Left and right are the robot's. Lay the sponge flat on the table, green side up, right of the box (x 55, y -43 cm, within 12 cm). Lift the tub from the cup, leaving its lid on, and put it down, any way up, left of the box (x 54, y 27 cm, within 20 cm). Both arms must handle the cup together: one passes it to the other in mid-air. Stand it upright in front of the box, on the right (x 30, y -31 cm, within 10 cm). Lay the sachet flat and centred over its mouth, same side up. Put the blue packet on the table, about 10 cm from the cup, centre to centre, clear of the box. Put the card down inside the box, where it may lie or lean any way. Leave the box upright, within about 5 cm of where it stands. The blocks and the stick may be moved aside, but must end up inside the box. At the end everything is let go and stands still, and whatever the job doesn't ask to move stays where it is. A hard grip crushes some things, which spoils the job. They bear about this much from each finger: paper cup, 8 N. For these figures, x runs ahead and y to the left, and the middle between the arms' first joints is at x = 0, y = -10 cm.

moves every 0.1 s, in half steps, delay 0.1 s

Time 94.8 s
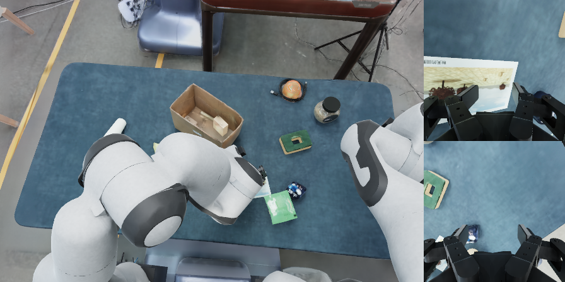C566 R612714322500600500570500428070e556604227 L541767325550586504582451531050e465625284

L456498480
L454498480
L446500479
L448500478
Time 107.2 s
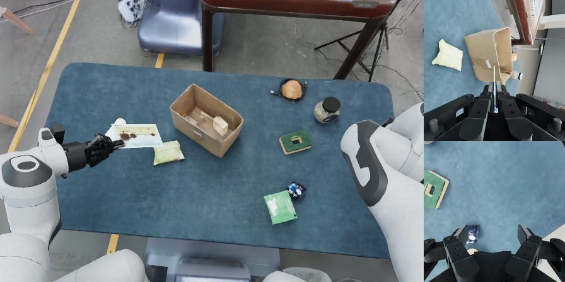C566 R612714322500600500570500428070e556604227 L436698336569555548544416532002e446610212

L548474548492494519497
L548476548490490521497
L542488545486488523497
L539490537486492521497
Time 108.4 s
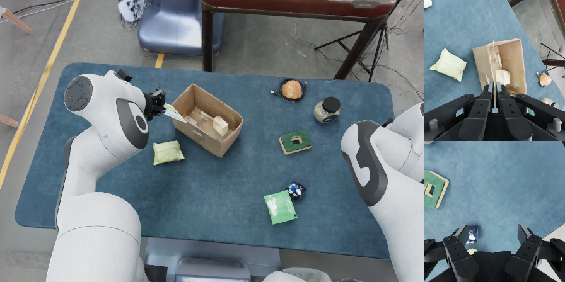C566 R612714322500600500570500428070e556604227 L465691360529588538566453559002e458611221

L547502538486492521497
L554498540488492521497
L548500540486490523497
L547502538486490523497
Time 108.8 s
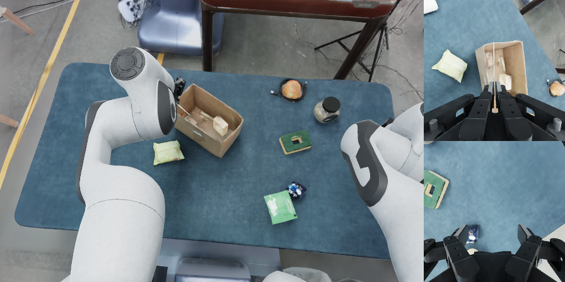C566 R612714322500600500570500428070e556604227 L475691367512594531568469566002e461610231

L552498540486490521497
L548500540486490521497
L552500540488492521497
L547496536490492519497
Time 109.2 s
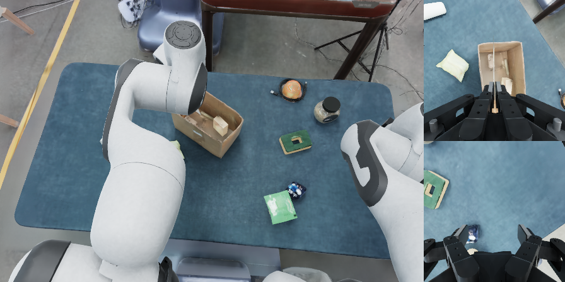C566 R612714322500600500570500428070e556604227 L486691374495597522567487573002e464611244

L537500531489492517497
L534500525491494515497
L530500522493496513497
L523498514495496508497
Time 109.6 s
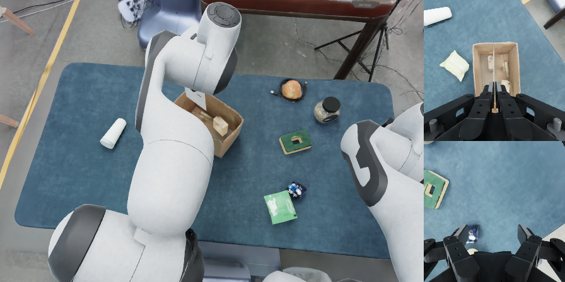C566 R612714322500600500570500428070e556604227 L494691380483597515565499576002e471616255

L509498509496496504497
L507498509496498504497
L509500507496498504497
L513500511497498506497
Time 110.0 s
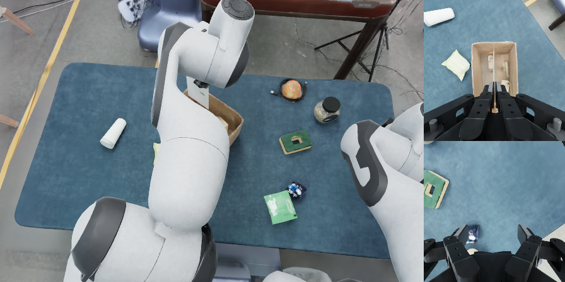C566 R612714322500600500570500428070e556604227 L496691382479597512563504577002e476620259

L515502509496498504497
L511500509496498504497
L511498509496498504497
L506500505
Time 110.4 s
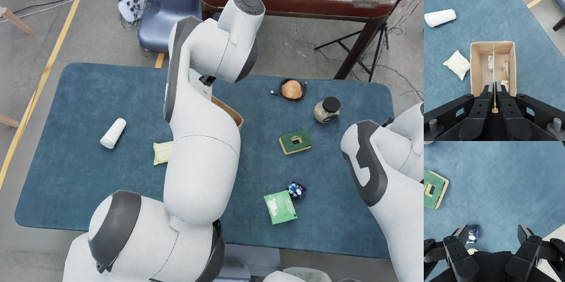C566 R612714322500600500570500428070e556604227 L499691384476596510562508578002e480623262

L504500502
hold
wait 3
L498522500
L498544500
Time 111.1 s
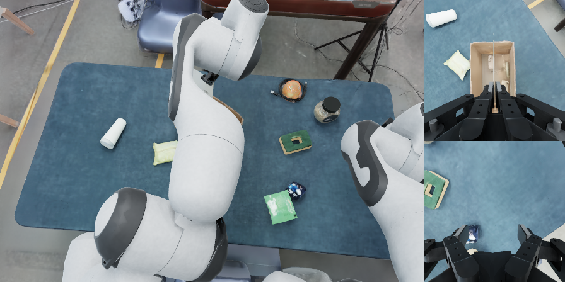C566 R612714322500600500570500428070e556604227 L500692384475596509562509578002e481625263

L500568500
L502574500
L502564500
L500564502
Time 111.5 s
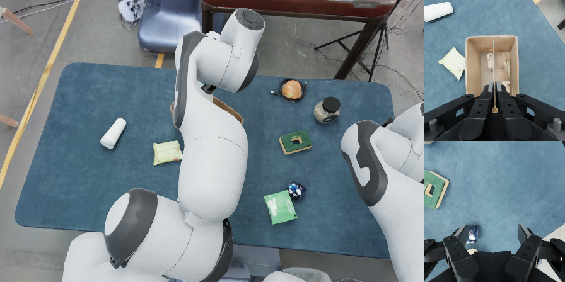C566 R612714322500600500570500428070e556604227 L500704383475596509562509578002e484627263

L500566502
L500566502
L500564502
L500556502
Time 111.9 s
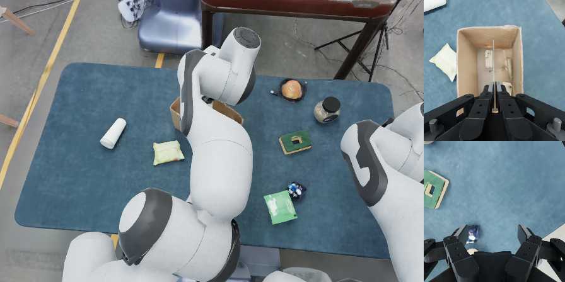C566 R612714322500600500570500428070e556604227 L500718383475596509562509578002e488631263

L500552502
L500536504
L500526504
L500522502
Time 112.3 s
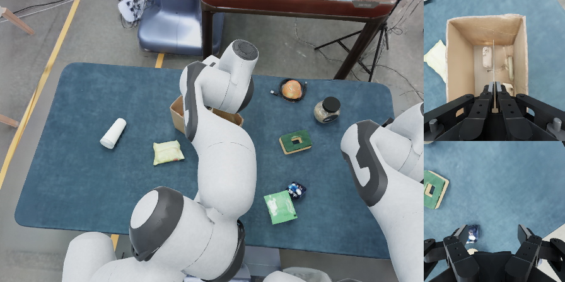C566 R612714322500600500570500428070e556604227 L500727383475596509562509578002e491635264

L498526502
L500520502
L500514502
L500514502
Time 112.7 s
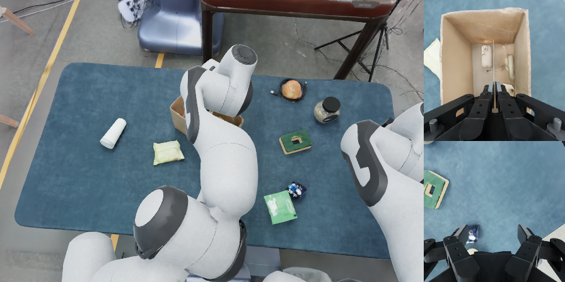C566 R612714322500600500570500428070e556604227 L500731383475596509562509578002e492636265

L500518502
L500518504
L500516504
L498510504
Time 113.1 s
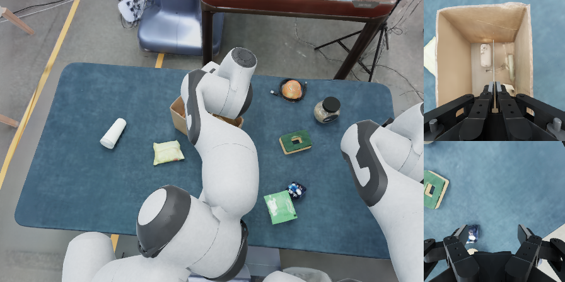C566 R612714322500600500570500428070e556604227 L500734383475596509562509578002e493637265

L498506502500498500517
L500502502500500500517
L500500502500500502515
L500500502500500502507
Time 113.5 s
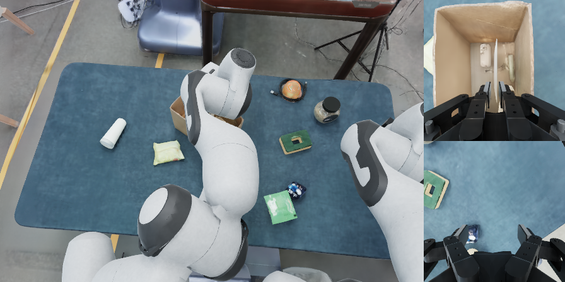C566 R612714322500600500570500428070e556604227 L500735383475596509561509578016e493638266

hold
hold
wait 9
L508476497
L514450495
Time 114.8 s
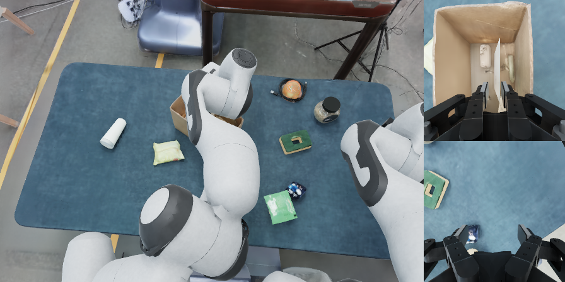C566 R612714322500600500570500428070e556604227 L500734383474596509561509578019e493638265

L493430485
L466432477
L437458473
L436478475
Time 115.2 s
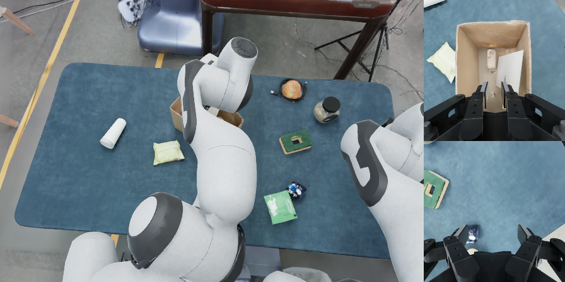C566 R612714322500600500570500428070e556604227 L496722381474596508561510579019e490632261

L438490477
L438488479
L438484477
L438484479
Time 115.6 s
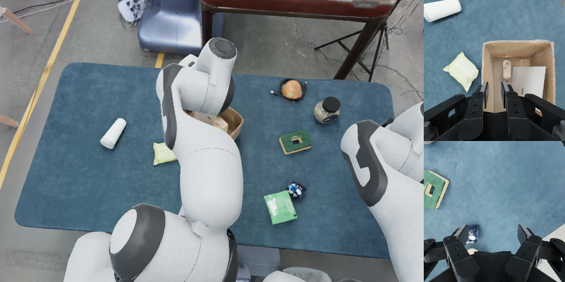C566 R612714322500600500570500428070e556604227 L483718377474596508561510579019e486627256

L438486479
L438486479
L438486477
L438486477
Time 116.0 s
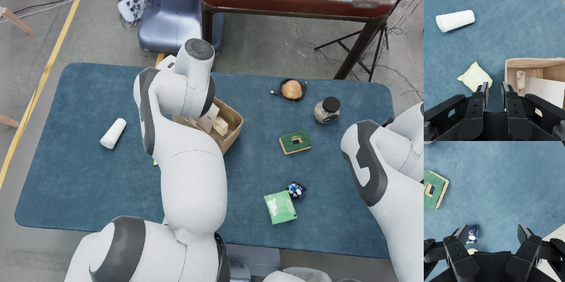C566 R612714322500600500570500428070e556604227 L469715373474596508561510579019e481622252

L438486477
L440488479
L438488479
L436488479
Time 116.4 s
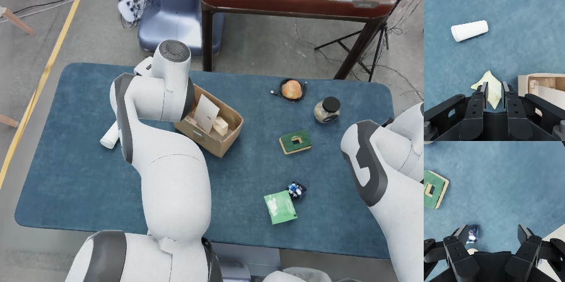C566 R612714322500600500570500428070e556604227 L456711369474596509561510579019e478619248

L440488479
L446488481
L452490484
L459492485
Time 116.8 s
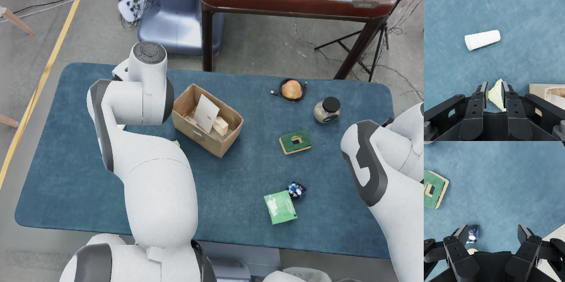C566 R612714322500600500570500428070e556604227 L444708365474596509561509579019e476617245

L467496489
L475498490
L479498492
L483498493
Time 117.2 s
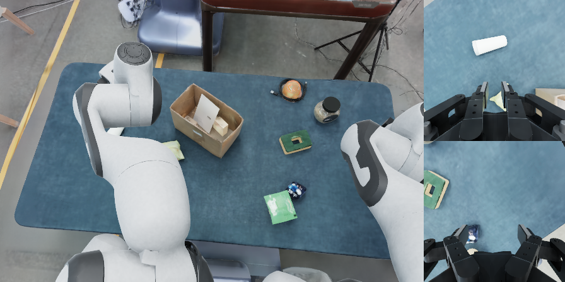C566 R612714322500600500570500428070e556604227 L437707363474596509561509579019e475616244

L485500493
L485500493
L485500493
L488500495
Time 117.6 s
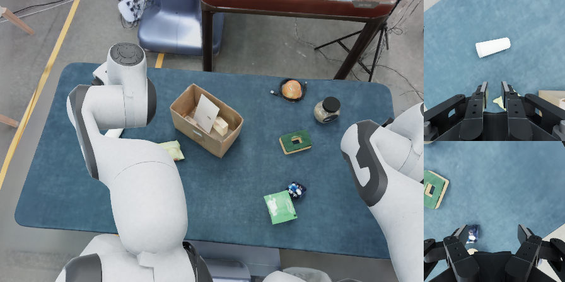C566 R612714322500600500570500428070e556604227 L434706362474596509561509579019e474616243

L492500495
L496502496
hold
L500504498
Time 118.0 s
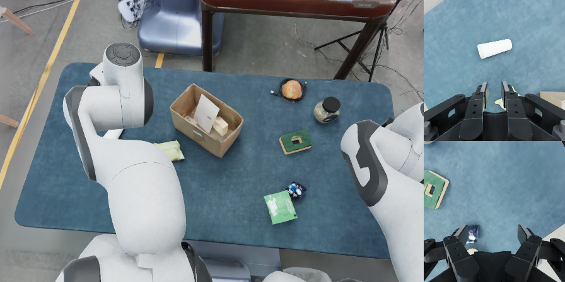C566 R612714322500600500570500428070e556604227 L432705362474596509561509579019e474616243

L500504498
L500504498
hold
hold
hold
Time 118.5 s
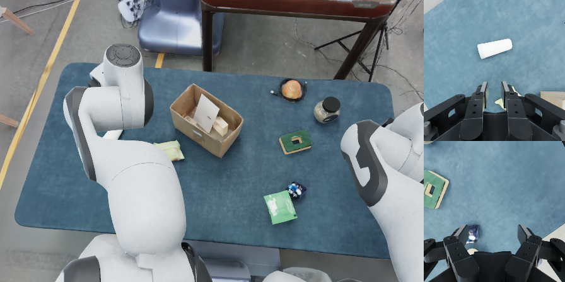C566 R612714322500600500570500428070e556604227 L432706362474596509561509579019e474616243

hold
hold
hold
hold
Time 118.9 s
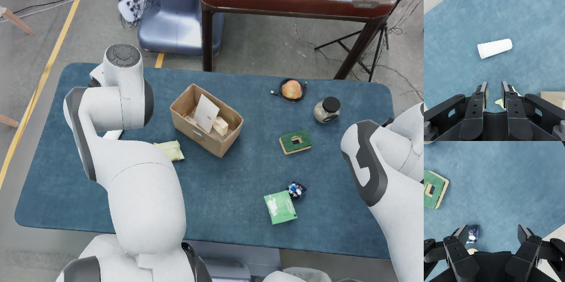C566 R612714322500600500570500428070e556604227 L432706362474596509561509578019e474616243

hold
hold
hold
hold
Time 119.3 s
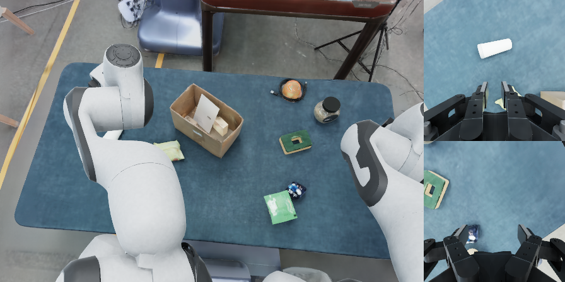C566 R612714322500600500570500428070e556604227 L432706362474596509561509578019e474616243

hold
hold
hold
hold
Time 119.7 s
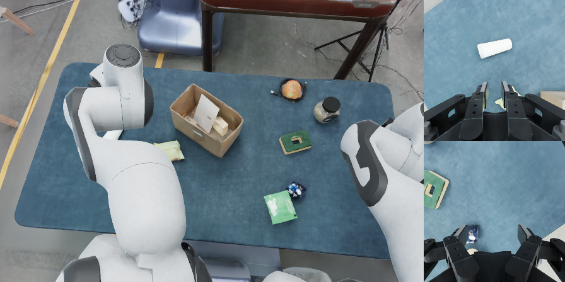C566 R612714322500600500570500428070e556604227 L432706362474596509561509578019e474616243

done
